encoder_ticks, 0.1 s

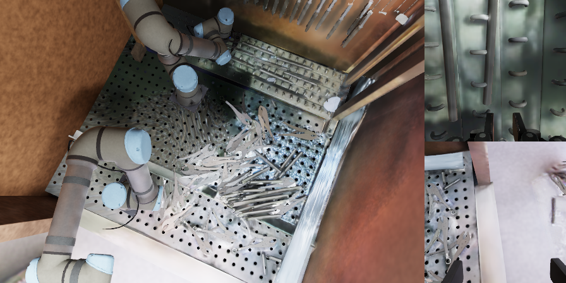R joints 25 -114 102 -89 -65 -63, 375 -535 554, 48 0 -88, 0 -100 0, 87. L joints 147 -98 148 -139 -87 52, 33 633 148, -2 -1 -100, 9 -100 1, 23. Camera 380 -106 1586, -9 17 -98, 88 48 0
2332,750,3204,1036,1310,1331,87,3725,928,3734,472,1053,2643,23

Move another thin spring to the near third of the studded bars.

2332,750,3204,1036,1310,1331,87,3603,980,3692,466,1049,2522,23
